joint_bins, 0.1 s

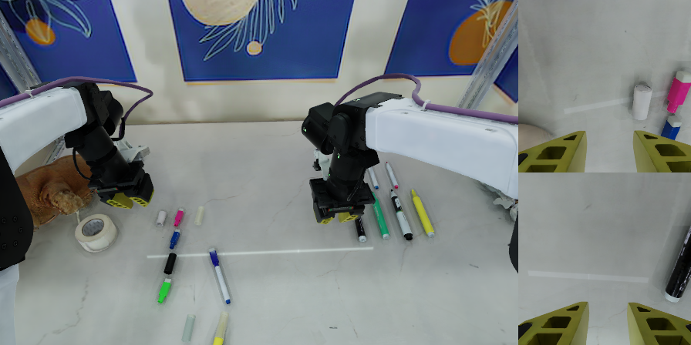R joints 26 124 102 -68 1 23, 379 -122 58, 0 -1 -100, 8 -100 1, 25. L joints 1 133 115 -75 12 6, 437 278 56, -6 -19 -98, -7 -98 20, 29. Camera 40 38 560, 68 -3 -73, -4 -100 0

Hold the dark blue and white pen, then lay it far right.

142 129 129 131 131 135 66 137 128 129 121 145 141 94
